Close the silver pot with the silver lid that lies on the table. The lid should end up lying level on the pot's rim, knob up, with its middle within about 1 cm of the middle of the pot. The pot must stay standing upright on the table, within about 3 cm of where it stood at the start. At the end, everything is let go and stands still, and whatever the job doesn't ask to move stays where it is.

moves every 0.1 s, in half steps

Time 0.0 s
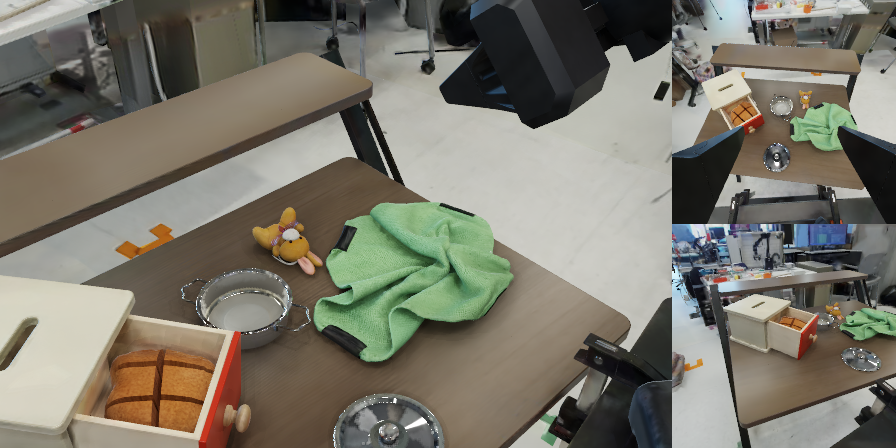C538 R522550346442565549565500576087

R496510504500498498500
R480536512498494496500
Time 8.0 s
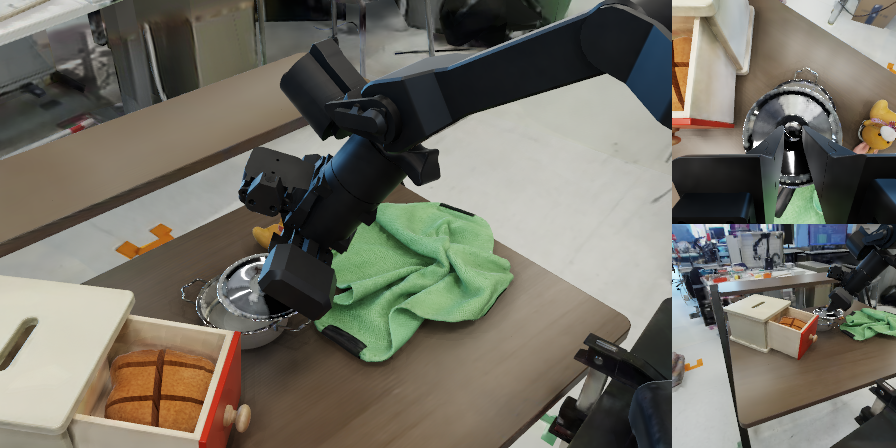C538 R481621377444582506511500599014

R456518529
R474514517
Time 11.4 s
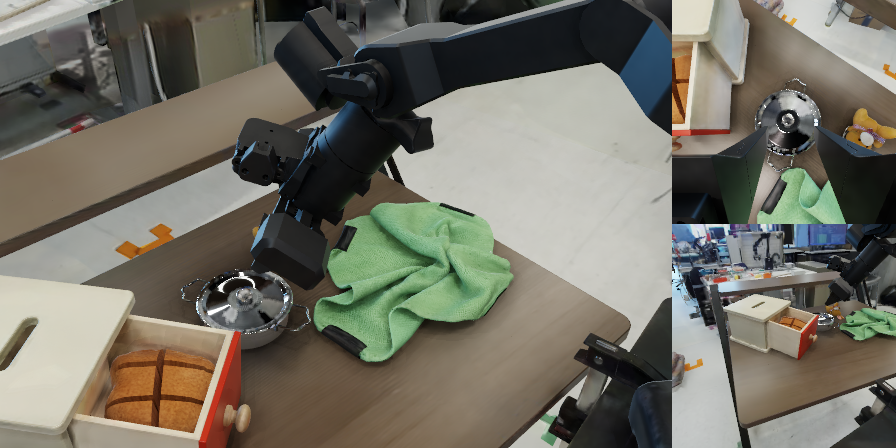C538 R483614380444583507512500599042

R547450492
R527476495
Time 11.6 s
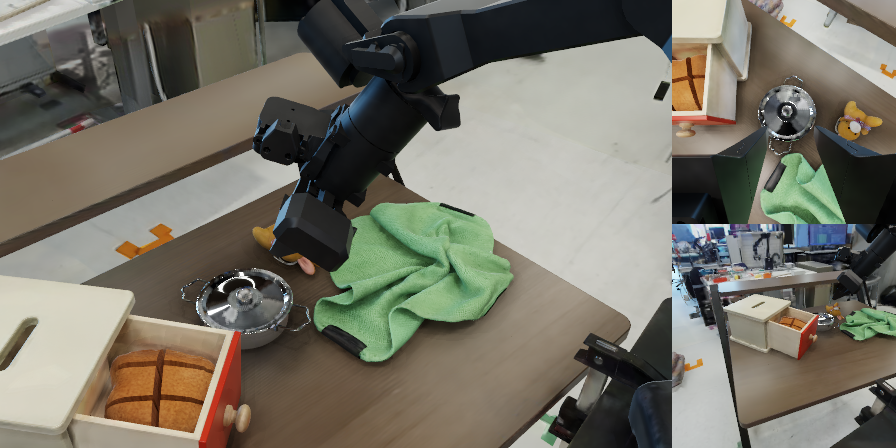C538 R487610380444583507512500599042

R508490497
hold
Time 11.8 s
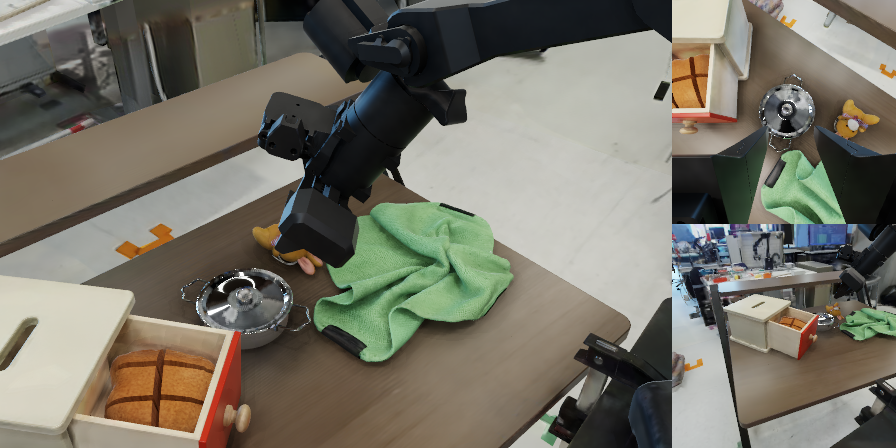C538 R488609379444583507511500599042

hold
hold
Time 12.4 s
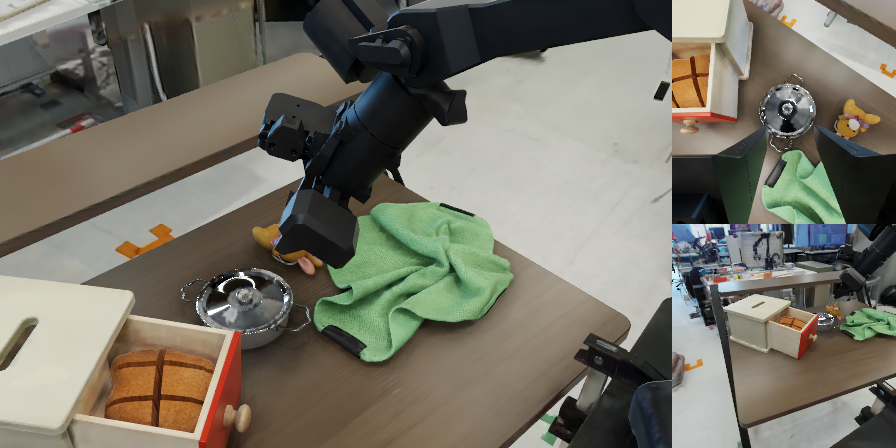C538 R488609379444583507511500599042

hold
hold
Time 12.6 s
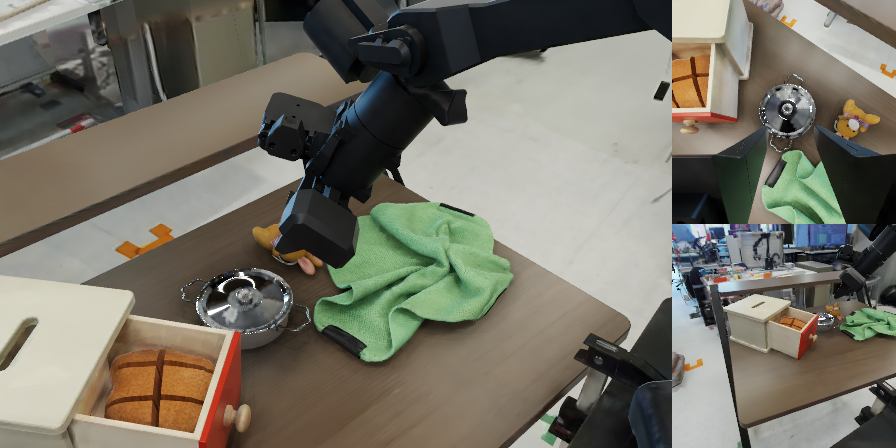C538 R488609379444583507511500599042

hold
hold
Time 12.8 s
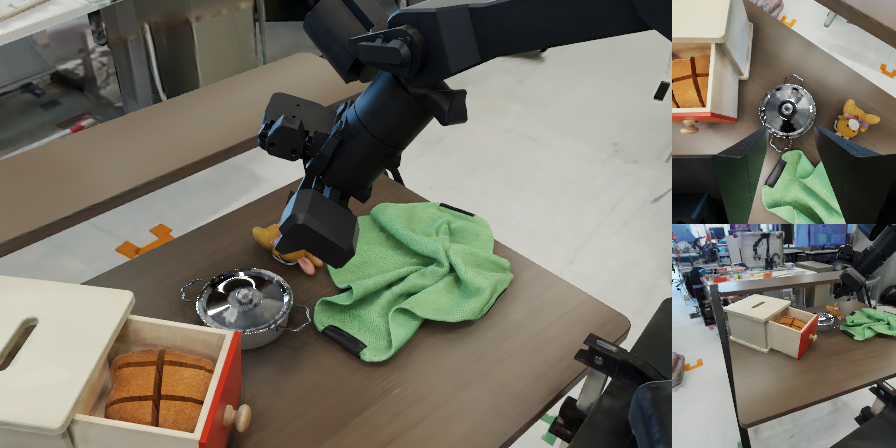C538 R488609379444583507511500599042

hold
hold
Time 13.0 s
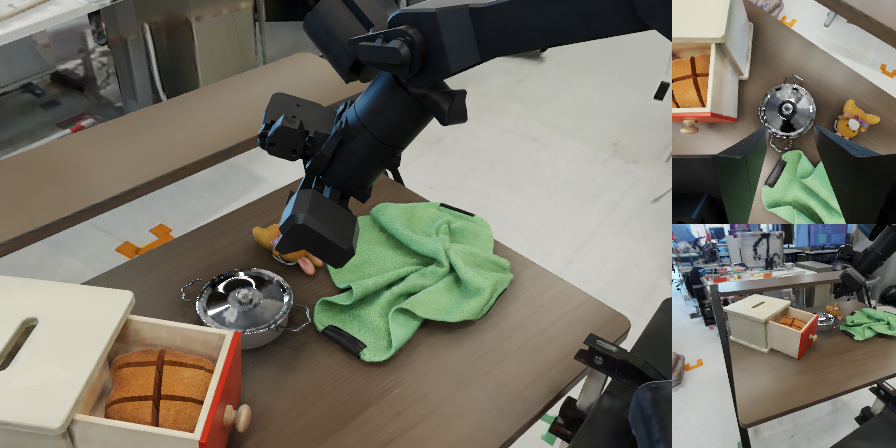C538 R488609379444583507511500599042

done
